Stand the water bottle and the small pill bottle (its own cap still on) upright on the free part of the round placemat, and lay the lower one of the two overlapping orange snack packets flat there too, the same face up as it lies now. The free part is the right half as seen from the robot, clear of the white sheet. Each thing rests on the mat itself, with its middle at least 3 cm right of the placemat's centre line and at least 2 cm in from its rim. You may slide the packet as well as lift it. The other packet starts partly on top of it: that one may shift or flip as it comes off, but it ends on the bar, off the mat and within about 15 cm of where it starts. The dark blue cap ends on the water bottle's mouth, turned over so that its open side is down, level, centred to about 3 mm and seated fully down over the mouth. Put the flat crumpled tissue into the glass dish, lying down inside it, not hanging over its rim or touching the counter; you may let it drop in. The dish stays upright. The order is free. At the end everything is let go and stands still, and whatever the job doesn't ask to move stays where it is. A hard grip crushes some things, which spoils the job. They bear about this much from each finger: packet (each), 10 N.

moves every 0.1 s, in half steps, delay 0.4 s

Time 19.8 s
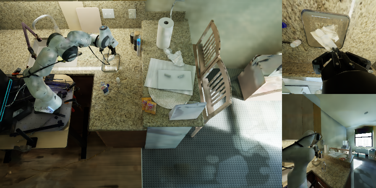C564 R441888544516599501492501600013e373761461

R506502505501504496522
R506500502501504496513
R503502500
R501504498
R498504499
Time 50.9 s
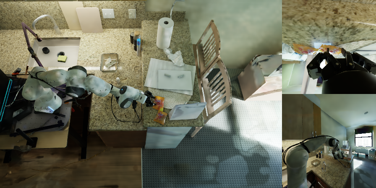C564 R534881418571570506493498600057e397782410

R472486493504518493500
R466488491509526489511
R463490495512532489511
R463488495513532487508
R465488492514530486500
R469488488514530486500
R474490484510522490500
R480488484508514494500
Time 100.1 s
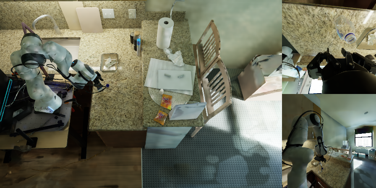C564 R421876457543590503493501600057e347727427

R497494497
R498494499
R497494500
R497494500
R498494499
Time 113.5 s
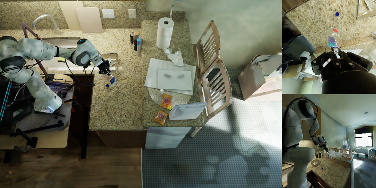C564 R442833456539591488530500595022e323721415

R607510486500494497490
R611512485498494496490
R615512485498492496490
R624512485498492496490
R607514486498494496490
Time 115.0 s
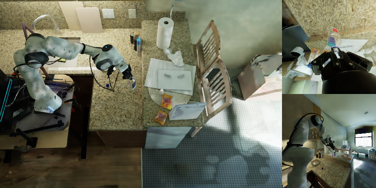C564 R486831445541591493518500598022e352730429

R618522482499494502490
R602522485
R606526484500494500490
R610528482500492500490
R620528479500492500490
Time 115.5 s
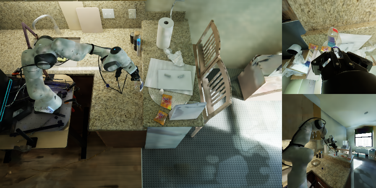C564 R501831442542590494514500599022e363736430

R603528481500494500490
R607534479502494501490
R605540482502492501490
R602540483502492501490
R588550484503494500490
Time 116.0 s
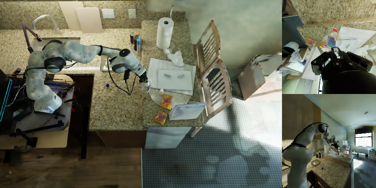C564 R516831439542590495509501600022e374744430

R571558486
R553560489
R539556490
R529548493
R523542493
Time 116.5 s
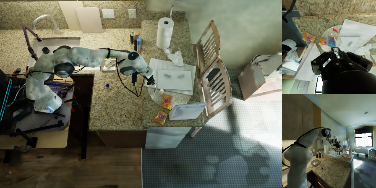C564 R528834436542591497504501600022e383755428

R521538494
R519538492
R519538492
R520536491
R520532491
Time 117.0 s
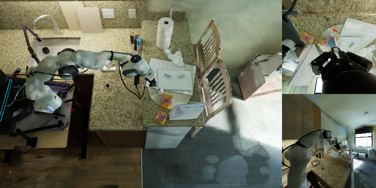C564 R531841436541591498503501600022e387761428

R520528491
R520524491
R520524491
R520524491
R519522492
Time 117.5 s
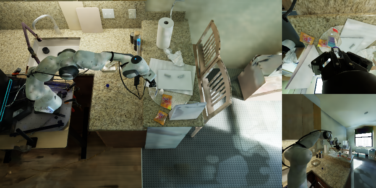C564 R531843436540591497503501600022e388762428

R515516494
R511506499
R506504502
R503504503
R499504502
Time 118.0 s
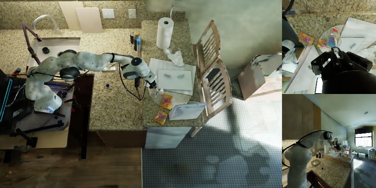C564 R532846435542591499504500600022e389763427

R497504500
R496502502
R496502502
R496502502497498500525
R496504502497498500525
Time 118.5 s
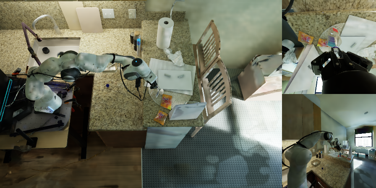C564 R534846435543590499504499600022e390765427

R486480501497500500525
R474456500497500500516
R449422502501502508507
R422396504503506515500
R396414511509510530500
R382442518514516543500
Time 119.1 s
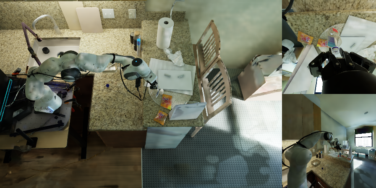C564 R534846436542591499503500600044e389764427

R377472524519520549500
R384494529522522552500
R391504530524524550506
R398504530524524550506
R402508531524524550505
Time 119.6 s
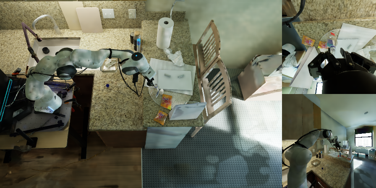C564 R524836438531595500506498600048e386758426

R407512532525522549500
R434510527519518536500
R437516526516518534500
R432522530518520535500
R433518531516518534500
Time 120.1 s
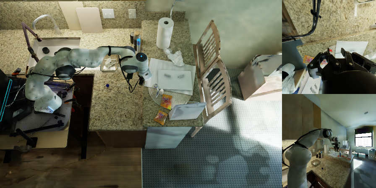C564 R504840443500600510519491598054e385757425

R429524533516518534500
R427526533516518534500
R424528533515518535500
R418534531515518535500
R415538531515518535500
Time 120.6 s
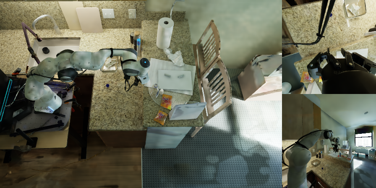C564 R492847447480596519528487595054e387760424

R411540533515518535500
R427524526513516529500
R427524526513516529500
R423524528512516530500
R416530530512518533500
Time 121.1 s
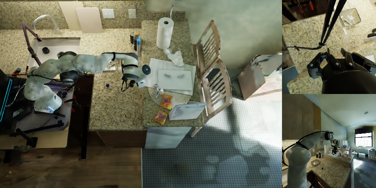C564 R480857452464589528537486592054e389763422

R430522526510516529500
R430526526510516529500
R426526527510516529500
R421532531512516533500
R433522525508514528500
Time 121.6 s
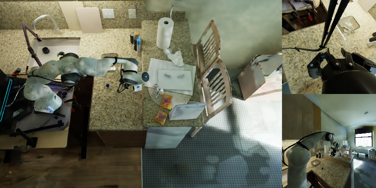C564 R469867456452580536544487589054e391766421

R433524525508516528500
R433528525510516529500
R426532527510518532500
R438522522508514528500
R437526523508514528500
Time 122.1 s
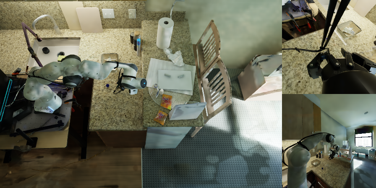C564 R458877459443571542550489586054e392769420

R437528526508514528500
R430534528510516529500
R443524523507514526500
R445526523507514526500
R452524520507514523500
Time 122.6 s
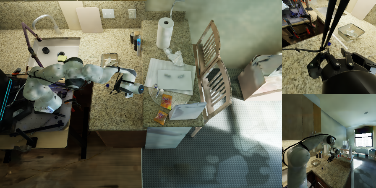C564 R447887463437560549555492583054e395774419

R454520522505514522500
R456516519505512522500
R465510515503512518500
R473504514503512515500
R477496512503510515500
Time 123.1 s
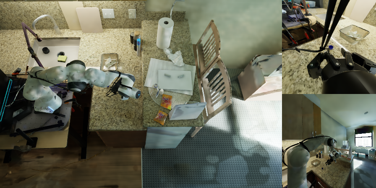C564 R437897466432550554560495580054e397781418

R483492512503510513500
R484490510501510511500
R484490510501510511500
R484490510501510511500
R484492510501508511500
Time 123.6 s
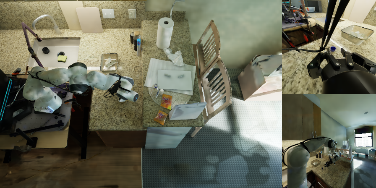C564 R431903468430543557562497579054e398786417

R488488508501508511500
R492484506500508510500
R498480506499508507500
R501476506499508507500
R502476504499508507500
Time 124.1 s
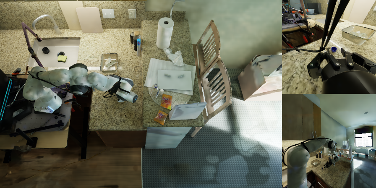C564 R429906469429540558563498578054e398788416

R502476504499508507500
R499478502498506506500
R497480500
R496482499
R493486499
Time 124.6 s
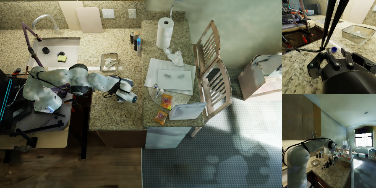C564 R428906470430539559564498577054e399789416

R493490499
R494496498
hold
hold
R501506498
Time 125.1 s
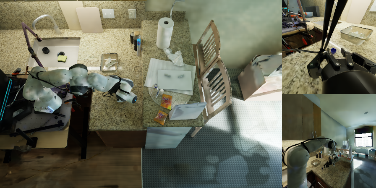C564 R429904470430538561566500575054e398788416

R503506500
R503506500
R503506500
R494520508
R486532514
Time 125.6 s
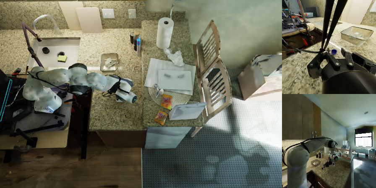C564 R428903470430537561566501575054e398786416

R485534516
R481538520
R484538523
R488534521
R490532518
R495532516
R496532515
R495532516505498497500
